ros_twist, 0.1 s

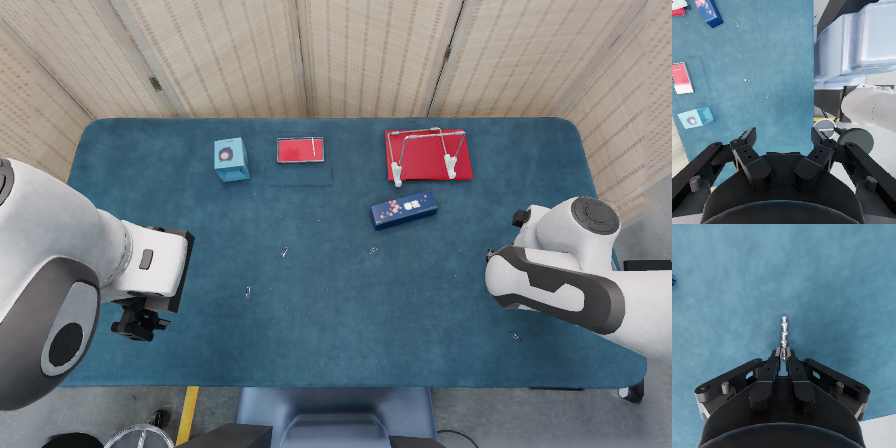R 476 -378 42, 0 0 -100, -28 -96 0, 7. L 331 245 321, 1 -1 -100, -100 1 -1, 85. Camera 233 -13 866, 38 3 -92, 7 -100 0

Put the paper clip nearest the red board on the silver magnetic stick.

right_twist: {linear: {x: -0.003, y: -0.002, z: -0.002}, angular: {x: 0.00, y: 0.00, z: 0.00}}
right_gripper: {position: 0.000}
left_twist: {linear: {x: 0.000, y: 0.000, z: 0.000}, angular: {x: 0.00, y: 0.00, z: 0.00}}
left_gripper: {position: 0.085}
